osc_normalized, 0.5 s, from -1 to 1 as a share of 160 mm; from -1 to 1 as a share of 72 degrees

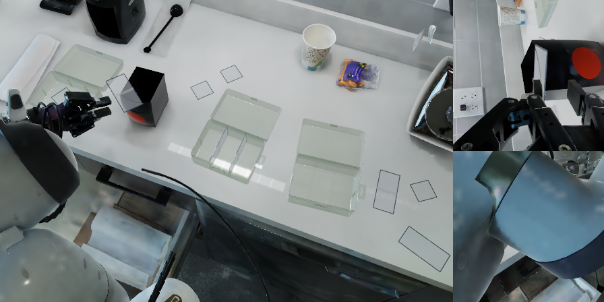R 514 188 126, 56 -78 -27, -18 20 -96, 30. Camera -1 -151 962, 45 4 -89, 9 -100 0

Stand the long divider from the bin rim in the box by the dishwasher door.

[-0.002, 0.003, -0.033, -0.068, -0.048, -0.001, 0.27]
